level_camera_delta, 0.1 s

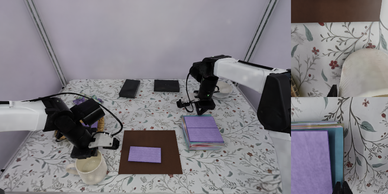R 241 499 481, 0 100 -1, 1 1 100, 0. L -196 516 297, 14 98 10, -1 11 -99, 10. Camera 578, -1 64 77, 100 1 0

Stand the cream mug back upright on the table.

L509501507503501495519
